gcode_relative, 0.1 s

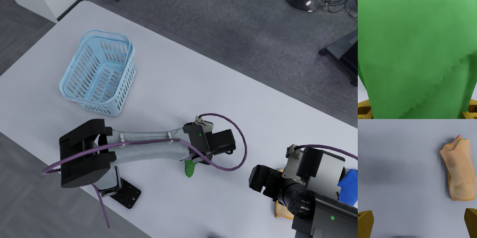R 235 -190 211, 32 6 -94, 15 -99 -1, 86. L 241 38 66, 24 5 -97, 24 -97 1, 49. Camera 51 -7 803, 33 20 -92, 52 -86 0

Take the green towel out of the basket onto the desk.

T1 G91 G1 X0.0 Y0.1 Z0.4 A0.0 B0.0 C0.0 S85.5
T2 G91 G1 X0.3 Y0.0 Z-4.6 A0.0 B0.1 C0.1 S45.5
